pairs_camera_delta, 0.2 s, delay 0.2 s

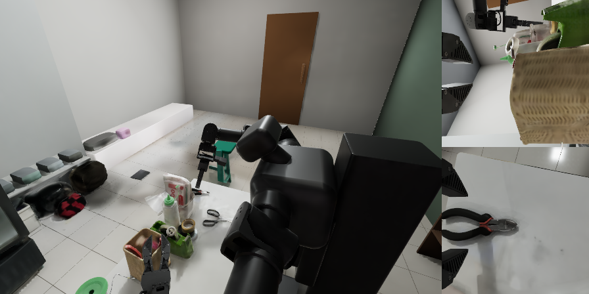R -137 225 1248, -26 85 46, -9 45 -89, 76. L -223 323 709, -25 -52 82, -96 0 -29, 29. Camera 836, 0 -89 -45

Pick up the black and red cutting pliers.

R: position x=+0 y=+48 z=+21 rotation rx=-0.1 ry=-0.2 rz=-0.6 grip=-10 | L: rotation rx=-0.1 ry=+0.0 rz=+0.0 grip=+1
